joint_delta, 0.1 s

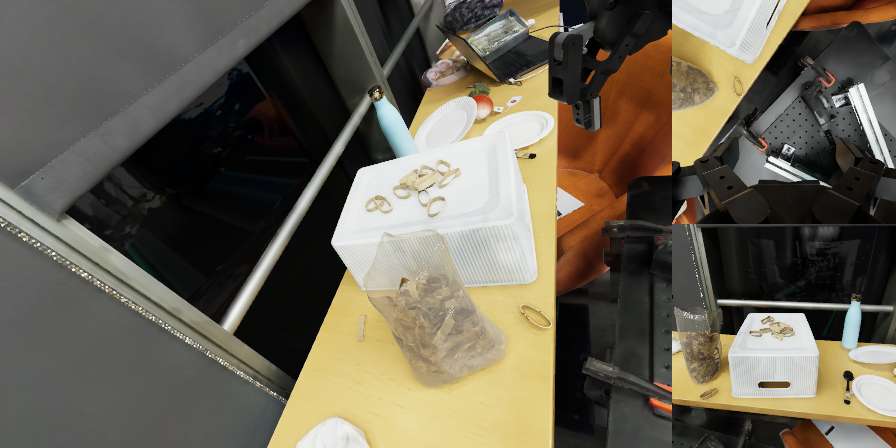R joints -205 -117 117 -90 -91 19, 326 -8 346, -1 -1 -100, -69 -72 1, 85. Camera 303 371 583, 69 -44 -57, -72 -51 -48

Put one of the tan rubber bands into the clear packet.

R505526482492500504500
